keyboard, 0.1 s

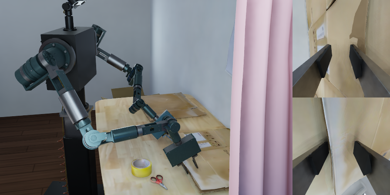R 211 783 1180, 43 90 9, 88 -44 20, 45. L 166 774 1452, 70 69 -20, -72 68 -16, 32. Camera 807, 0 34 94, 100 0 0

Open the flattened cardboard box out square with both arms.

R> a1 s1 x6
